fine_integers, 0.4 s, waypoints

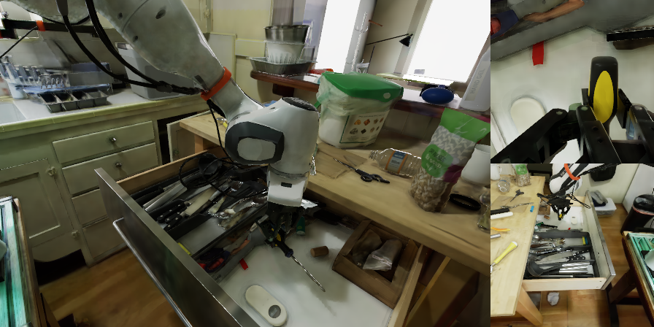R 561 -364 -111, 0 0 -100, 98 -19 0, 28. Camera 186 -619 335, 62 63 -47, 74 -67 6
56145,-36389,-11137,-24162,-20022,28,2777

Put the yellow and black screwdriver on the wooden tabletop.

56792,-35543,-10247,-24078,-20094,36,42
